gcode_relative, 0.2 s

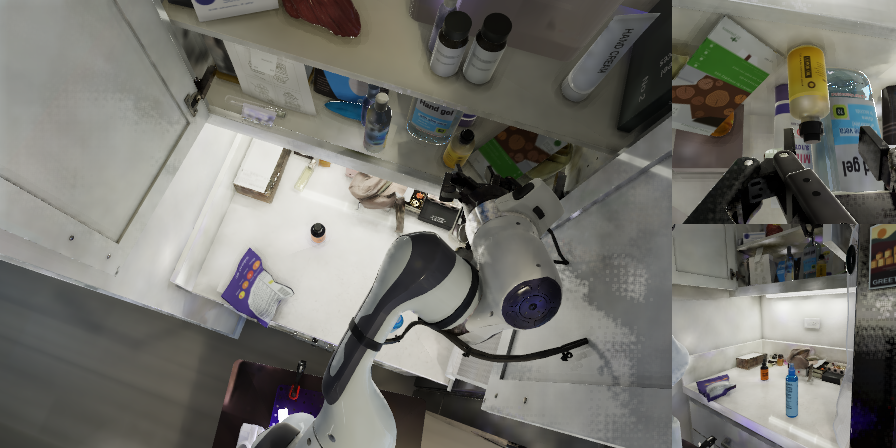R 597 -183 673, 76 10 -64, -12 99 1, 50. Camera 224 -11 1433, 29 6 -95, 19 -98 0

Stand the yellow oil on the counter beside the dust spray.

G91 G1 X2.5 Y0.1 Z-0.8 A0.0 B0.0 C0.0 S50.4
